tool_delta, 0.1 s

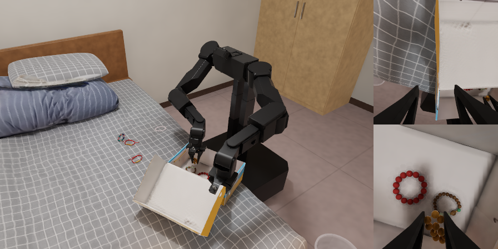R 46 1017 1130, -7 94 -32, -97 2 26, 26. L 142 860 792, -1 100 7, -86 -5 50, 50. Camera 1097, 0 56 83, 100 0 0

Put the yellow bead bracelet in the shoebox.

R485497538499499501474 L500500500500500500501
